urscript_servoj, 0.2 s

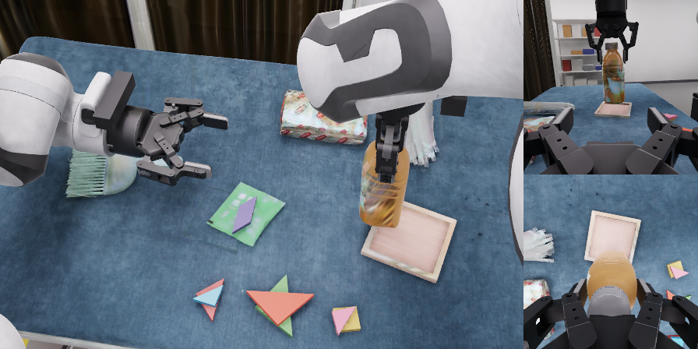R joints 32 -6 -19 -142 -11 134 71, 444 -165 184, -1 -11 -99, -100 9 1, 55. L joints 28 39 -18 -123 -69 94 115, 469 79 126, -7 -100 0, -100 7 -2, 85. Camera -90 -79 820, 60 10 -80, 16 -99 0
servoj([0.5570, -0.1048, -0.3345, -2.4844, -0.1892, 2.3376, 1.2353]) # right
rq_move(89) # right
servoj([0.4836, 0.6797, -0.3121, -2.1517, -1.2110, 1.6478, 2.0014]) # left
rq_move(1) # left

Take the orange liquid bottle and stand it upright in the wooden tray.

servoj([0.5227, -0.1225, -0.3620, -2.5537, -0.2271, 2.4176, 1.2034]) # right
rq_move(207) # right
servoj([0.5193, 0.6463, -0.2884, -2.1367, -1.1671, 1.5874, 1.9399]) # left
rq_move(0) # left
